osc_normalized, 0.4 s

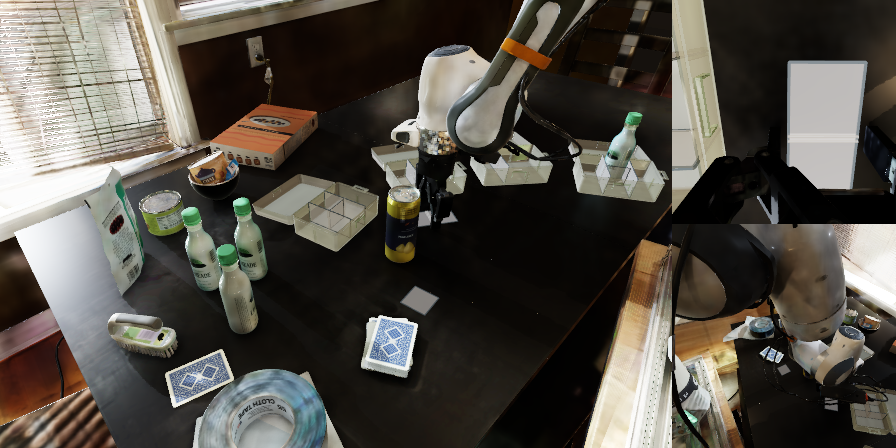R 484 -204 8, 0 0 -100, -74 68 0, 64. Camera 195 495 546, 49 -63 -60, -80 -60 -3

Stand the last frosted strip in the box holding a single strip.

[0.000, -0.003, 0.001, 0.000, -0.004, 0.003, 0.45]
